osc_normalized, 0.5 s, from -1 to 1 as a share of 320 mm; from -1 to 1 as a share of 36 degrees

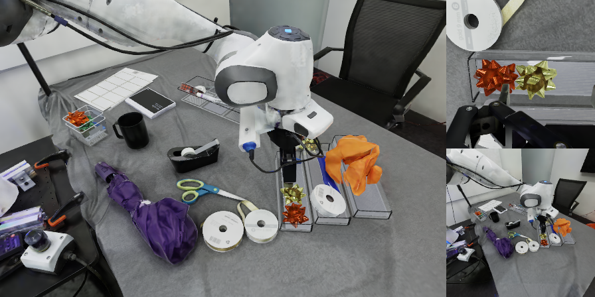R 653 -420 99, 6 -6 -100, 65 76 0, 88. Camera 285 -726 614, 39 63 -68, 82 -57 -6

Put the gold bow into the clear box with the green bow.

[0.002, 0.001, 0.002, 0.011, 0.003, 0.004, -1.00]
